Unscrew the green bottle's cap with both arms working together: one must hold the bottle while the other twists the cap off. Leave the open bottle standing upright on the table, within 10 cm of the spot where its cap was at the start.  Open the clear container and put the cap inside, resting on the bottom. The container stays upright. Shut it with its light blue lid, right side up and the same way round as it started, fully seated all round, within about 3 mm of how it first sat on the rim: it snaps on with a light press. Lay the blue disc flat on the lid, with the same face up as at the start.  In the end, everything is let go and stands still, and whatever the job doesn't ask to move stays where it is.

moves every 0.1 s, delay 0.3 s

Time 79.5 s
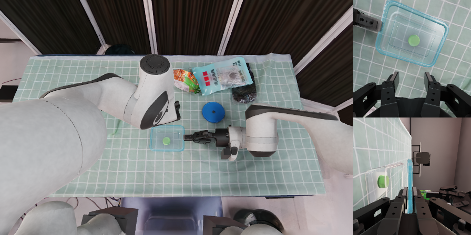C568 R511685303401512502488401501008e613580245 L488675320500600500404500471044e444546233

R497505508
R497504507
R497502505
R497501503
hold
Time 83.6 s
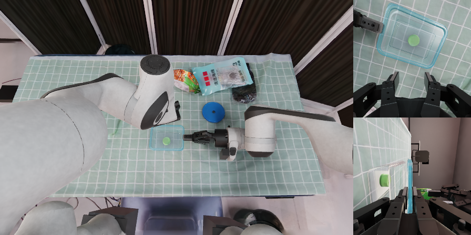C568 R511687304401511504489401501008e614583246 L488675320499600500404499471044e445546233

R500501504
R500501503
R500501502
hold
hold
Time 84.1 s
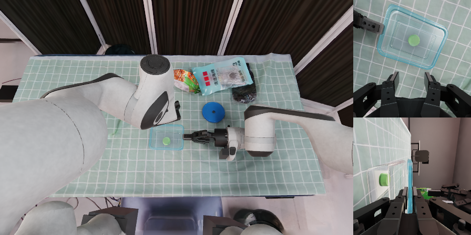C568 R510686304401510504490401501008e614583246 L488675320500600500404499471044e445546233

hold
L499501496500500500460
L499503491500500500460
L498507478500500500460
L498511465500500500475
L497515458501500499490
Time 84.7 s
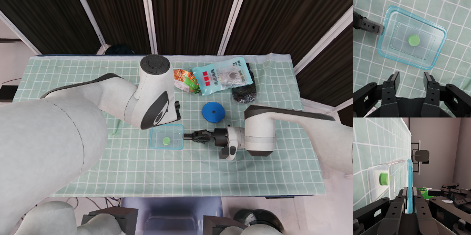C568 R511687305401511504489401501008e614583246 L488675320500600500404500470041e445546233

L498516453
L499514463
L499511474
L499509485
L500509491
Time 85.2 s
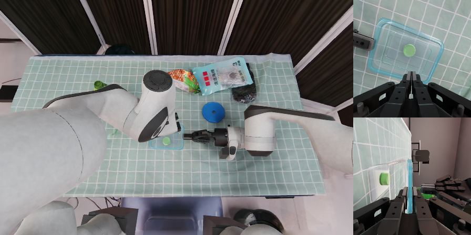C568 R511687305401511504489401501008e614583246 L488681311498600500404498471001e443545232

L501512493
L501516494
L499518495
L497520496
L497515497
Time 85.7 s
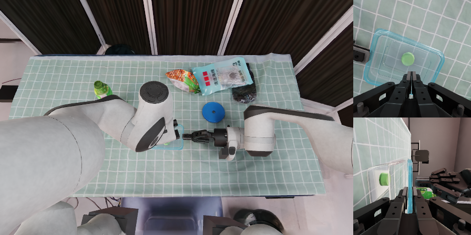C568 R510687305401510504490401501008e614584247 L488684307501600500405501470001e443545232

L497511496
R499497500501499501514 L497507496
R499497500501499501510 L496506496
R503497499501499501510 L496507496
R508499499 L497509496
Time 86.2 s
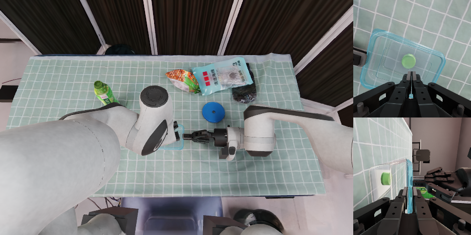C568 R511688305401512505489401501008e614584247 L488688307501600501405501470001e448546232

R515500498 L498510496
R522499498 L497512496
R534497496500499500508 L496514496
R544494495500499500508 L494516496499500503499
R544491495500500500507 L492515496499500504499
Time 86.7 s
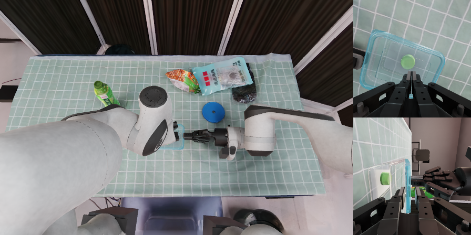C568 R511687305401511505489401501018e615584246 L489689307502600500405502470001e449546233

R541492493 L494511497500500503499
R528496491498498497500 L496505499
R517498489498497496500 L496505499
R509500489497496495500 L496505499
R506501489497496495500 L496505499
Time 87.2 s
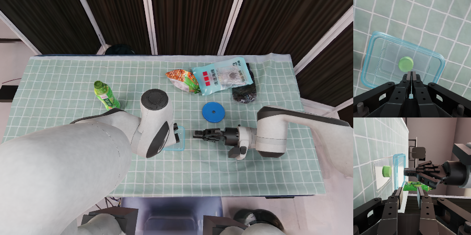C568 R522686307401506508493400498026e618584242 L488692306501600500405501470001e453547233

R506501489497496495500 L496505499
R506501489498496495500 L496505499
R506501490498496495500 L496505499
R505501492499497495500 L496505499
R503501493499498496500 L496505499
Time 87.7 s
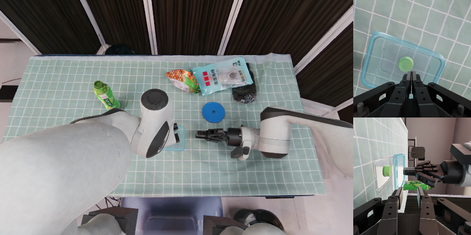C568 R524685307400506507494400499026e618583241 L488692306501600500405501470001e453547233

R501501495 L496505499
R499501497 L496505499
R498501499 L496505499
R498501501 L496505499
R499501502 L496505499
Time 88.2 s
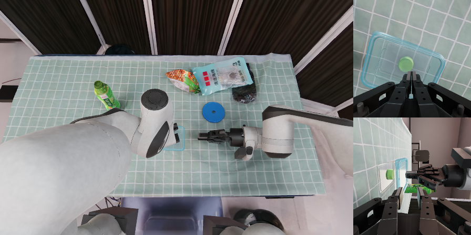C568 R526685304401511504489401500026e615579240 L489692306501600500405501470001e453547233

R500501503 L496505499
R500500503 L496505499
R499500503 L496505499
R499500503 L496505499
R499500503 L496505499
R499500503 L496505499
R499500503 L496499498
R499500503 L496494498
R499500503 L498478499
R499500503 L499463500499499501499
R500500503 L519460506493492495540
R501500504 L524464506492491491540
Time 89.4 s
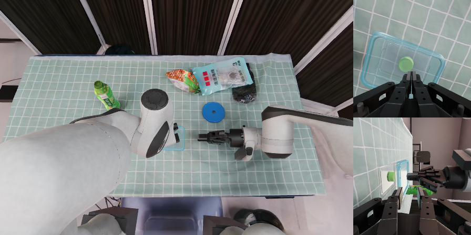C568 R525686304401512503488401501026e615579240 L488691307501600501404501471001e452547233

R502500504 L540469514488486487540
R502500503 L553480521484482485540
L544489519487486489531
L553496530486484490518
L562502535482481488506
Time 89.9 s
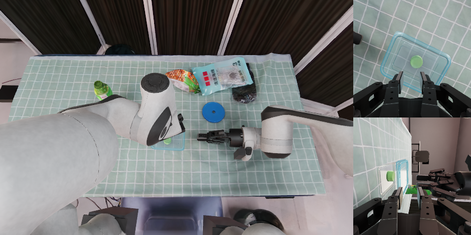C568 R525686304401511504489401501026e615580241 L496682309510599493409506460035e449546233

L573502540478477484500
L578502547477476482500e553545548
L580501550476475481500e541547553
L571510545478477483500
L561516539480479485500
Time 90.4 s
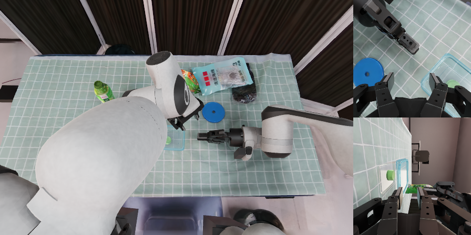C568 R525686305401511504489401500026e616580241 L519680318535591478425513435060e467554238

L540528527487487491500
L524536516492493495500
L513528509495497498500
L508516507497499498500
L506499508
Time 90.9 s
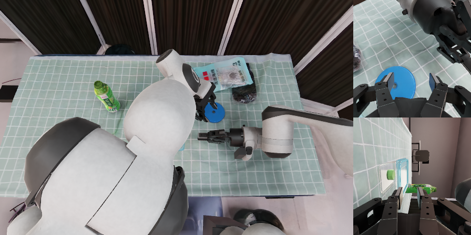C568 R526686305401511504489401500026e616580240 L541690330559576472447510416060e480571254

L506487509
L506481509500500497500
L505479507500501497500
L504482505
L501486501
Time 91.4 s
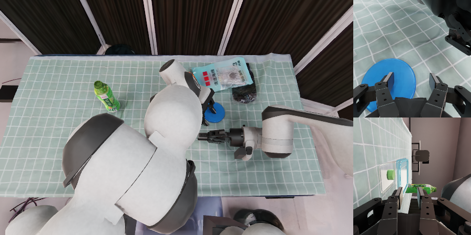C568 R526686305401511504489401500026e616580240 L542701331559576471449506414060e484578259

L499492498
L498497496
L497501495
L497503495
L496503495
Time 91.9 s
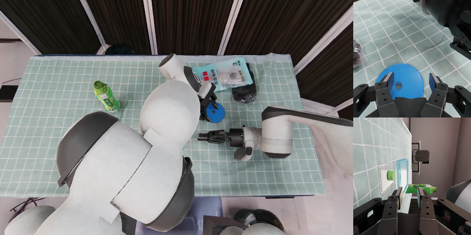C568 R525686304401511504489401500026e616580240 L544696334561574471449509414060e483578259

L496502496
L497501498
hold
hold
hold
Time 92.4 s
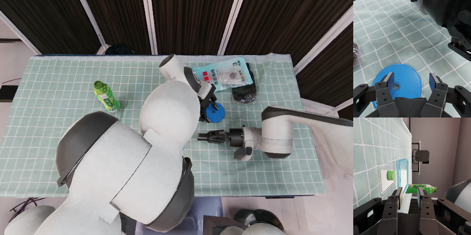C568 R525686304401511504489401500026e616580240 L543697333561574470449508415060e483577259

hold
hold
hold
hold
L502505503
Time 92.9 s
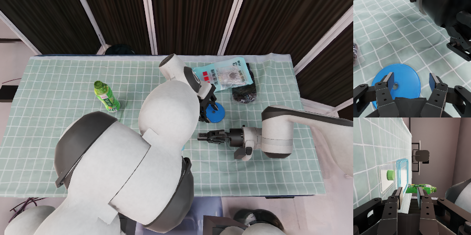C568 R525686304401511504489401500026e616580240 L543696332560574470449507415060e483577259

L503510505
L505514507
L505518509
L505520510
L505519511
L505518512
L506517512
L506516512
L506516511
L507516511
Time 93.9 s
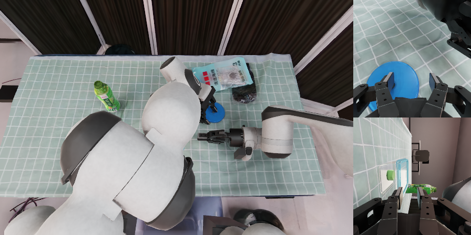C568 R525686304401511504489401500026e616580240 L543700332559575469448506415060e483579260

L507516511
L507514512502499497500
L507511512502499497500
L507509512502499497500
L508508512502499497500
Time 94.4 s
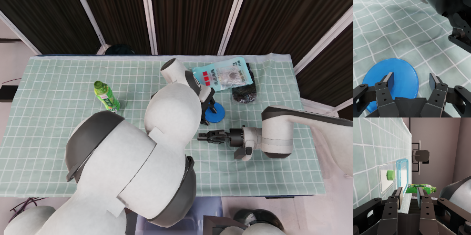C568 R525686304401511504489401500026e616580240 L543703331558575469448505415060e484580261

L508508512502499497500
L508508512502499497500
L507508510502500497500
L505507507
L503504504
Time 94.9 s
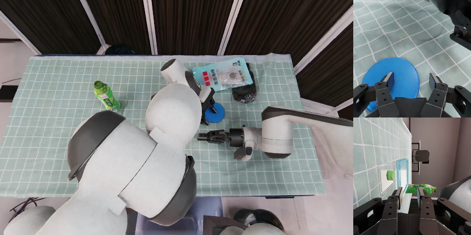C568 R525686304401511504489401500026e616580240 L543704332559575470449505414060e484581261

L501502501
hold
L499501499499500500494
L499501499499500500494
L499501499499500500491
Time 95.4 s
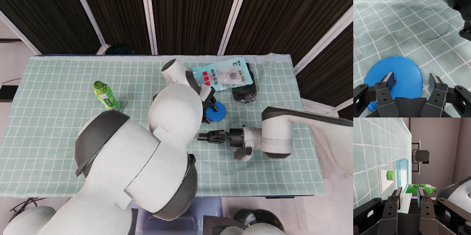C568 R525686304401511504489401500026e616580240 L545705335560574471449508414060e485584263

L498502496
L498503496499500501495
L498503495
L498503495499500501495
L498503495
